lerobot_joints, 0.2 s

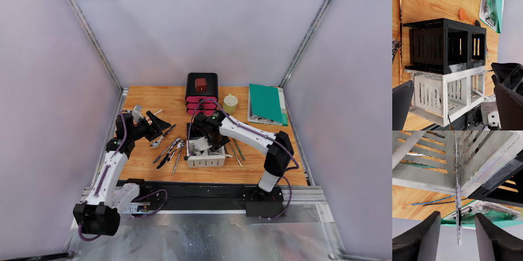R joints 53 99 87 -80 13 -67, 238 -111 162, 18 -15 -97, 86 50 8, 35. L joints -4 50 44 -24 33 -46, 259 175 235, 69 -59 -42, 0 -58 81, 84. Camera -183 6 943, 52 2 -86, 0 -100 -2
{"right_j1.pos": 53.2, "right_j2.pos": 98.6, "right_j3.pos": 87.2, "right_j4.pos": -79.7, "right_j5.pos": 13.1, "right_j6.pos": -66.9, "right_grip.pos": 42, "left_j1.pos": -3.8, "left_j2.pos": 50.4, "left_j3.pos": 43.6, "left_j4.pos": -24.0, "left_j5.pos": 32.5, "left_j6.pos": -45.7, "left_grip.pos": 100}

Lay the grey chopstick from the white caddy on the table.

{"right_j1.pos": 53.0, "right_j2.pos": 97.4, "right_j3.pos": 85.3, "right_j4.pos": -78.6, "right_j5.pos": 14.0, "right_j6.pos": -68.4, "right_grip.pos": 42, "left_j1.pos": -3.8, "left_j2.pos": 50.4, "left_j3.pos": 43.6, "left_j4.pos": -24.0, "left_j5.pos": 32.5, "left_j6.pos": -45.7, "left_grip.pos": 100}
